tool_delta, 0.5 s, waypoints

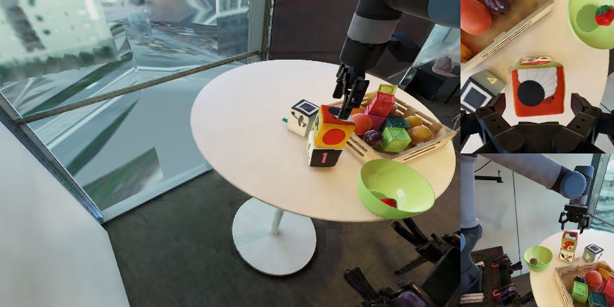R 267 311 460, 0 100 -1, -18 -1 -98, 85. Camera 501, 0 72 69, 100 0 0

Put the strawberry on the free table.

R500500438500500500472
